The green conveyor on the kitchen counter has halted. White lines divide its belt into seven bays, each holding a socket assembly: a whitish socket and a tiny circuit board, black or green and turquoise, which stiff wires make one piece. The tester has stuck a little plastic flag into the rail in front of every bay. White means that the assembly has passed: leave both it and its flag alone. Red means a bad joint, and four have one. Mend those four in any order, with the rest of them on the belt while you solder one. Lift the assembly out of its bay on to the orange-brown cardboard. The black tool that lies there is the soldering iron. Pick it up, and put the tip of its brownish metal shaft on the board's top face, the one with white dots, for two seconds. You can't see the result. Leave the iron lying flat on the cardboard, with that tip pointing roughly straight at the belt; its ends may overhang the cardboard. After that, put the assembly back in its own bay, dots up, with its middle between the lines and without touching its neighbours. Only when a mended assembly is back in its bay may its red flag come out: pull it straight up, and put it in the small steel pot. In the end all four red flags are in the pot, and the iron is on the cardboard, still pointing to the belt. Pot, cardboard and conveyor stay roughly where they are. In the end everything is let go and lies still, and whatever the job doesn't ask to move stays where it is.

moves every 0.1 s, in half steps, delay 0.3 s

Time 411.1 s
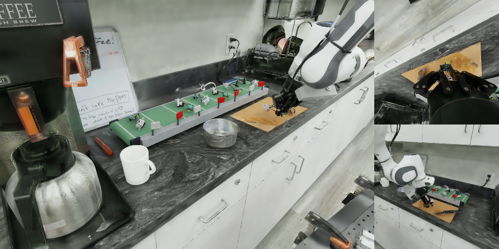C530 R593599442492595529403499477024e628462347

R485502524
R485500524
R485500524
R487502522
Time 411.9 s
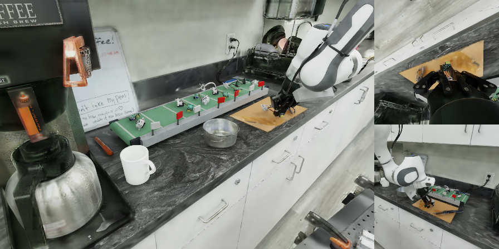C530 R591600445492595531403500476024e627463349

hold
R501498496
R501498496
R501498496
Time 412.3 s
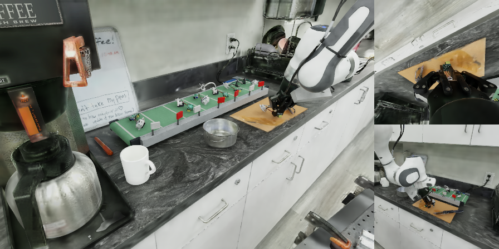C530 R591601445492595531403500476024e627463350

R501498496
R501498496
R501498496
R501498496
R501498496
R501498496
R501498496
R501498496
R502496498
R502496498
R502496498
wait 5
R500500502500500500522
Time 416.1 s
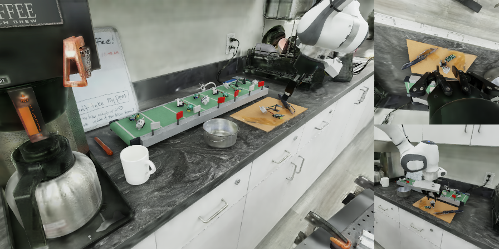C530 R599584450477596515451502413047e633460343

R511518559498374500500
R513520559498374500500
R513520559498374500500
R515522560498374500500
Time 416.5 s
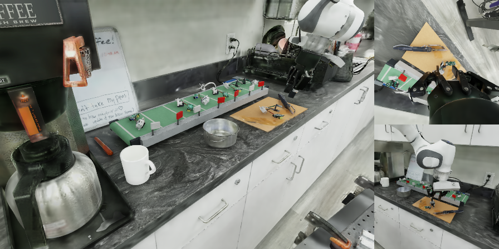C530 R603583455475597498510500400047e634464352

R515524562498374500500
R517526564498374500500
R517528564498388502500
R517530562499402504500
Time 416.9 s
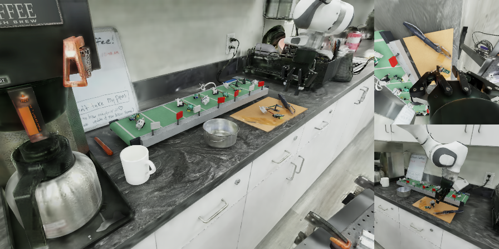C530 R607584461485598485566499425047e634469363

R509526547497436505500
R498522531495462507500
R493516519495480507500
R490512512495488505500
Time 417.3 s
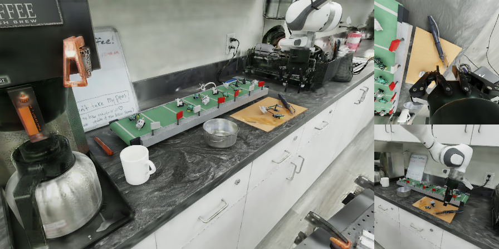C530 R612587468496598481595498467047e634475371

R489510508497492505500
R487510506497492505500
R489512506497494505500
R495510505
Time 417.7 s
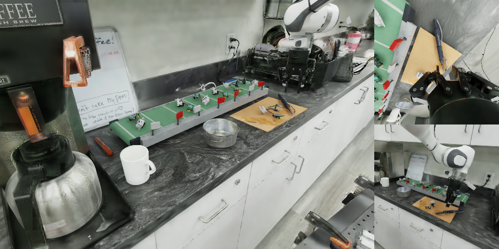C530 R612587470496598480596498472047e635477374

R499506504
hold
hold
R498496498
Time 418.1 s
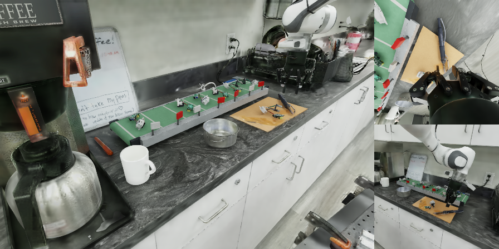C530 R611589470495597478597500474047e635478375

R497496496
R499498496
R499498496
R501498496
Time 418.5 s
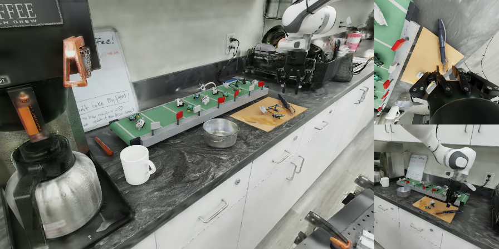C530 R611588471494597478597500475047e635479376

R501498496
R501498496
R501498496
R501498496
R501498496
R501498496
R501498496
R501498496
R501500496
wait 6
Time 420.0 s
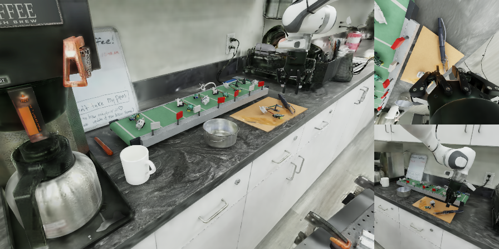C530 R611588470495597478597500474047e635479376

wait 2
R500508526
R504518552
R505550562
R504586568
R500598555e518580570
R498598543e521574562
R495568535
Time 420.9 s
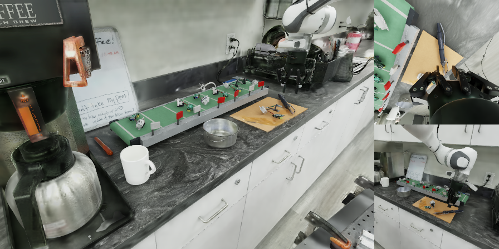C530 R612591474494598479596500473047e636482378

R496538531
R496514529
R496504527
R496506525
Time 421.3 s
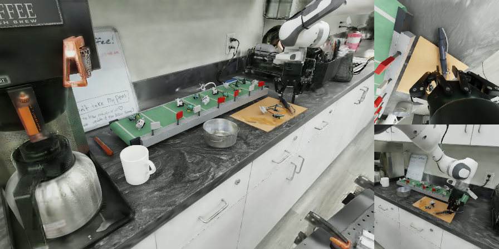C530 R612603476494597477597500474047e637488384

R497510519
R499512510500500500460
R501510506498498500460
R502506502498498500460
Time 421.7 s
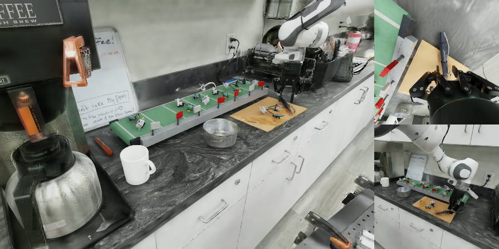C530 R612602479495598479597500474045e638490385

R500500498500498500467
R499496496500498500477
R501494494500498500481
R501494494500500500481
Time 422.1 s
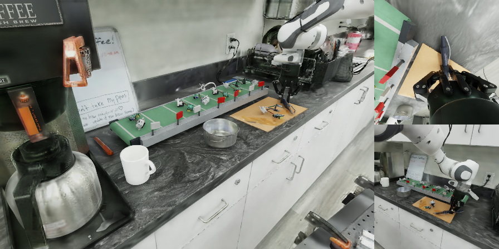C530 R612604480494598479597500474020e638491386

R501494494500500498481
R501494494
R501494494
R501494494
R501494494
R501494494
R501496494
R501498494
R501500496
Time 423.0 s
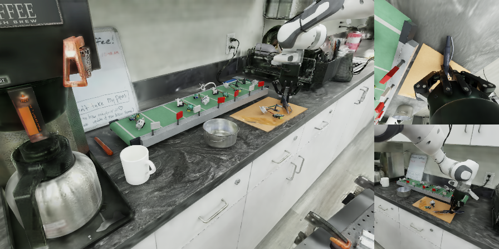C530 R612603480495598479597500475020e638491386

R501502496
hold
hold
hold
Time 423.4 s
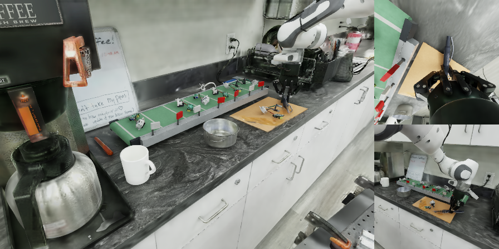C530 R611603479495597478597499475020e638491386

R503500504
R503500504
hold
hold
hold
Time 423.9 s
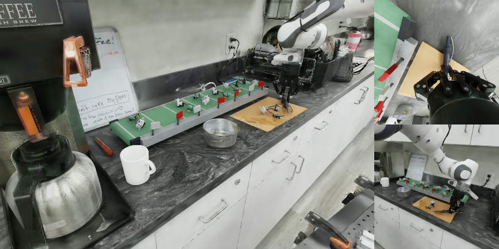C530 R612603479495597478597499474020e638490385

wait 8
R498476502
R498450502
R529424488508528499490
R556404472514558496490e527410421
R576404442517586491490e526384387
R587410415521602491490
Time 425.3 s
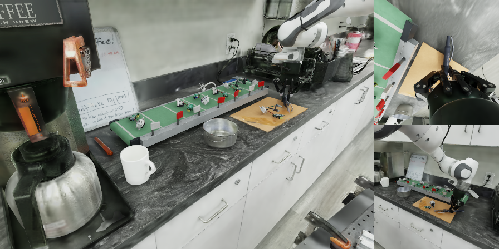C530 R612599481496598481596499472020e638487383

R571422389520610487490
R554432369520612483490
R526440357517614477490
R507446353517614475490
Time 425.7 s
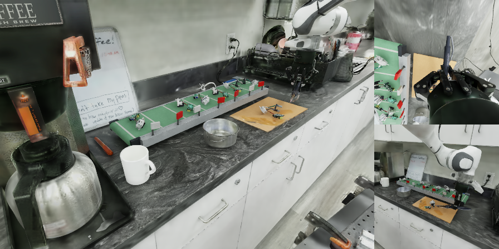C530 R627584474498600495568498427020e640473367

R487452356512612470490
R476456360510610468490
R457462369503610467490
R445464375497612466490
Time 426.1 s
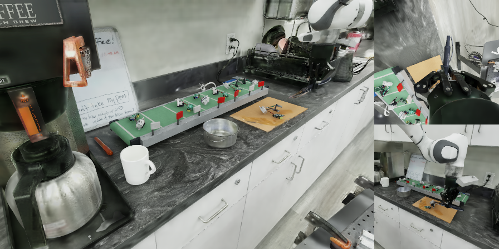C530 R628576456509600499516498401020e637462349

R430468391491612467490
R417472405489612467490
R406482427484612470490
R395488445478612473490
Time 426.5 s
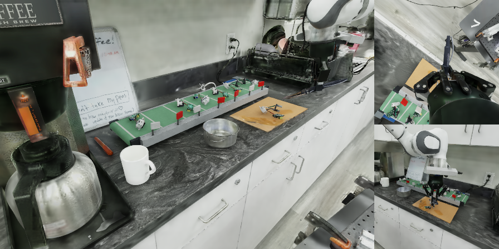C530 R620572439520597490465498406020e634459340

R392508467475604481490
R395528485472596486490
R423542501477566493490
R451548507483538496490
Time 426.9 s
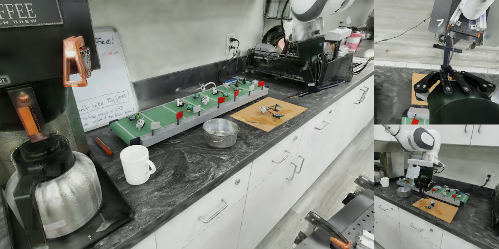C530 R607569426524593472421502439020e631460342

R471534508488518500490
R479516505490510501490
R479500505494506503490
R480494505494504503490
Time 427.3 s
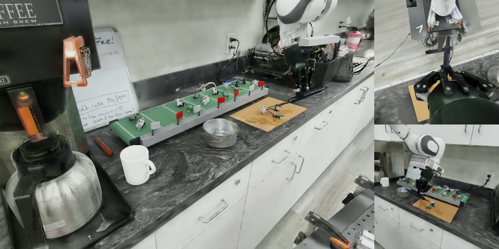C530 R600576425518590460408502462020e630463351

R480494505494504503490
R482494503494504503490
R484496502494502503490
R488500502
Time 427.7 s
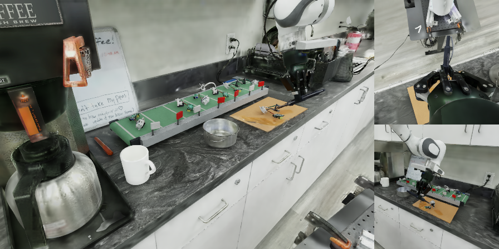C530 R600577426518590459407502463020e629464353

R494502501
hold
hold
hold
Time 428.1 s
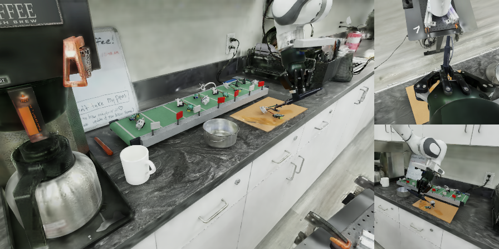C530 R597576426516589457407500464020e629465354

R504498499
hold
hold
hold
